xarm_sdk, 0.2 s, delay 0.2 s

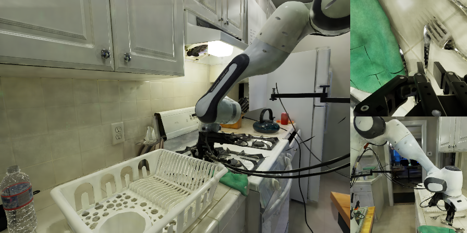R 619 -153 40, 14 11 -98, 77 61 17, 21. Camera 397 534 385, 44 -88 -15, -89 -45 -3
arm.set_servo_cartesian([618.5, -153.2, 39.5, 170.1, 0.0, 128.3])
arm.set_gripper_position(199)

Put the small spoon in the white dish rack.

arm.set_servo_cartesian([619.3, -152.6, 34.1, 170.0, -0.1, 127.8])
arm.set_gripper_position(198)
